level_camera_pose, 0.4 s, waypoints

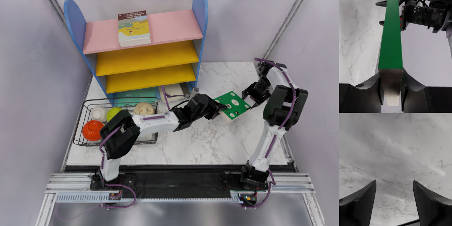R 416 804 515, 2 100 2, 59 0 -81, 60. L 223 671 405, 74 37 56, 31 -93 21, 21. Camera 859, -3 87 50, 100 3 0
R604701379502600502559500419060 L556668351574537556531407521021

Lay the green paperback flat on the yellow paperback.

R605700379502600500559499419060 L548653348575532558527405517008
